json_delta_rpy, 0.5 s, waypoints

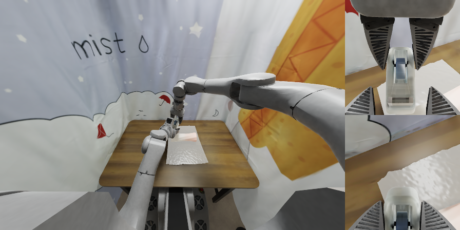R 491 -13 145, 21 5 -98, -35 -93 -12, 61. L 423 12 143, 78 -25 -57, -36 -93 -10, 87. Base. Camera -110 25 696, 78 -1 -63, -1 -100 0

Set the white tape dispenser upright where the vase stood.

{"right": {"position": {"x": -0.2, "y": -0.5, "z": -0.1}, "rotation": {"roll": 0.0, "pitch": -0.1, "yaw": 0.1}, "grip": 0.17}, "left": {"position": {"x": 30.8, "y": -10.5, "z": -19.7}, "rotation": {"roll": -0.1, "pitch": 0.0, "yaw": 0.2}, "grip": 0.36}}
